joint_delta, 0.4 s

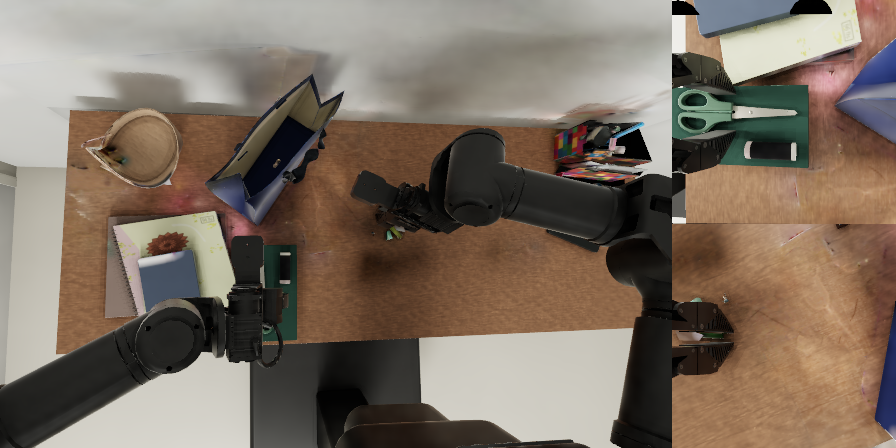R joints -88 -23 100 -94 -107 71 -21, 390 -36 17, 3 5 -100, 92 -38 1, 11. L joints 68 92 48 -147 153 27 75, 209 233 65, -5 0 -100, 0 -100 0, 47. Camera 301 204 848, 7 -16 -99, -1 -99 16

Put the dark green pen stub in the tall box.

R441466479469427544480489 L472479529485562518543501
